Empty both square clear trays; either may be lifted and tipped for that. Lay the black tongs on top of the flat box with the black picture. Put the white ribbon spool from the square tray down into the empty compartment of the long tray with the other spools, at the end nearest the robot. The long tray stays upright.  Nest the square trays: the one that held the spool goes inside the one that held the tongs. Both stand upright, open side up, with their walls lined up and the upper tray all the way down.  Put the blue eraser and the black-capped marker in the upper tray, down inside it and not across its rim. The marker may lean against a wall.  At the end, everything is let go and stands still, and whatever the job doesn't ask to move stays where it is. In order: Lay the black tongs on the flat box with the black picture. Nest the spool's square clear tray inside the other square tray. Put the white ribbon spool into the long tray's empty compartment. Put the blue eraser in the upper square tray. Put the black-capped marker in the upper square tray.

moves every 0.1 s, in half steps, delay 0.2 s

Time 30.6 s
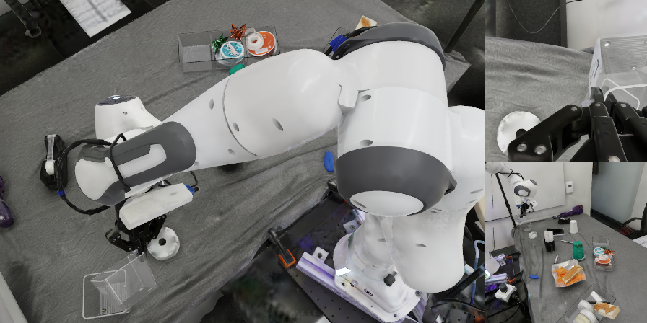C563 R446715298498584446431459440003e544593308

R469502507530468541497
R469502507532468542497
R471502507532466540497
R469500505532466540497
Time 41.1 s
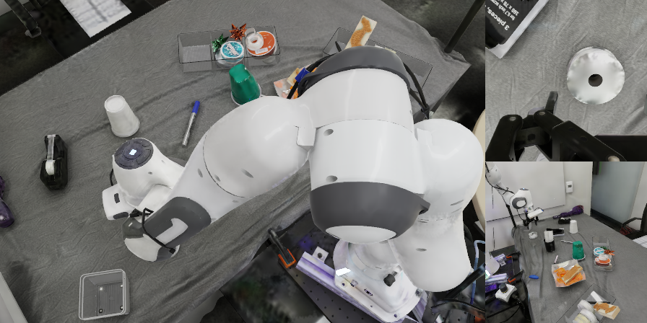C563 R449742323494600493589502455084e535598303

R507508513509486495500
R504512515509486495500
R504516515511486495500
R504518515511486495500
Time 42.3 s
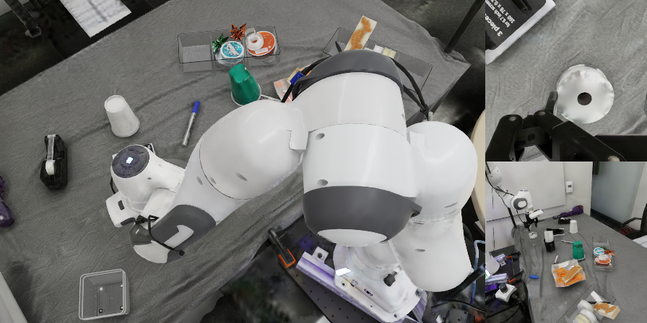C563 R453745325500600499594499467084e533599302

R490500503
R492500501
R494502501
hold
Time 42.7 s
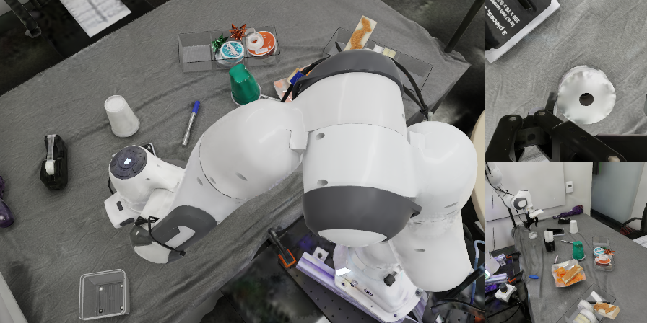C563 R452744326500600500595500468084e533599302

hold
hold
hold
hold
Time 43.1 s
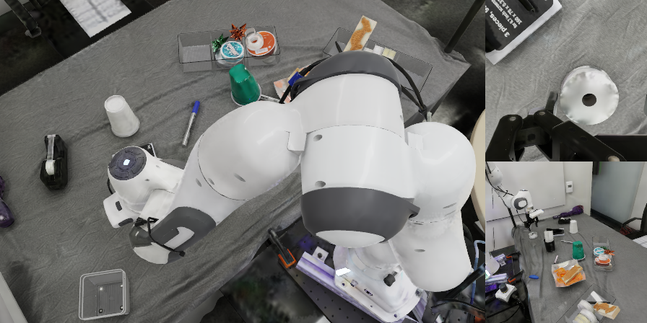C563 R452745326500600500594500467084e532599302

hold
R500528498
R498556496
R496580496
R497592494
R494578497
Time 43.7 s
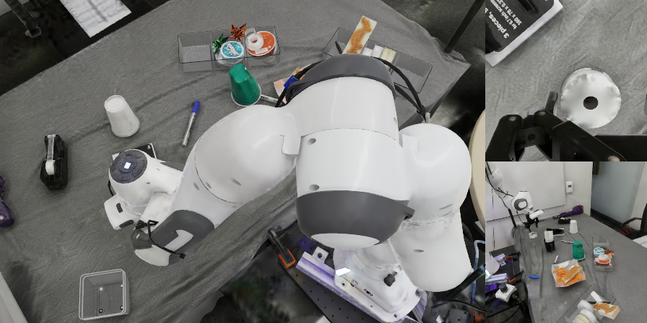C563 R452751325500600502594501466084e528602301

R490564495
R487550491494498501500
R487534489494498501500
R488524485494498501500
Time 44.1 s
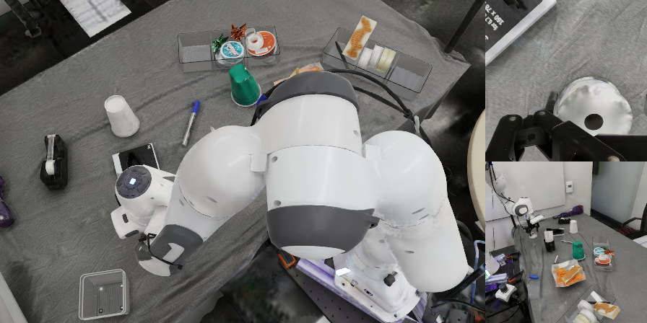C563 R452761324501600502594500465084e522607300

R488518483494498501500
R488514479494498503500
R490512481494500503500
R492510481494500501500
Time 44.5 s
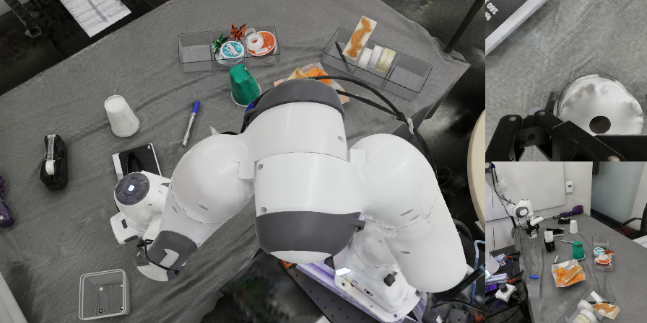C563 R450763323501600502594500466084e519609300

R492508481
R490506481
R492506481
R496504485
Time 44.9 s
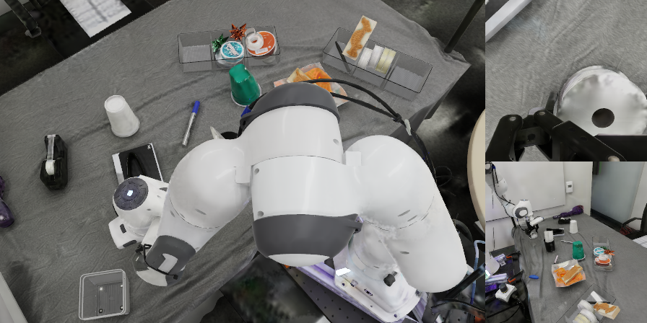C563 R449764320500600502594500467084e519610300

R497504488
R499502492
R501502492
R501502492
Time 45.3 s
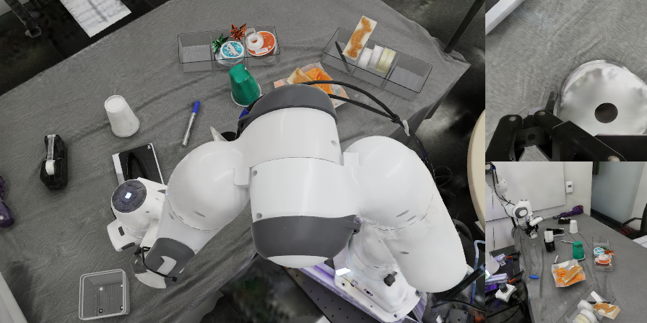C563 R449765319500600501594500467084e518611299

R501502492
R501502494
hold
hold
hold
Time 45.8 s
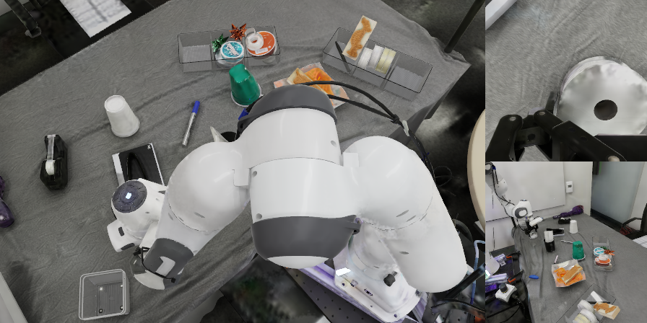C563 R449765318500600500594500465084e518611299

hold
hold
hold
hold
